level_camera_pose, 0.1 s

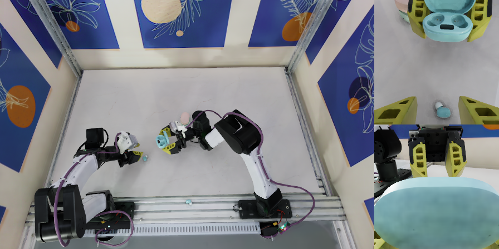R -113 875 436, -94 3 -35, -35 1 94, 58. L -207 868 403, 76 53 38, 45 -1 -89, 35. Camera 961, -1 86 52, 100 1 0
R472719359406503465465501594058 L448717351576553538545499411035

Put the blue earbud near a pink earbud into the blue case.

R472719359406503465465501594018 L445725346569565532543499410036
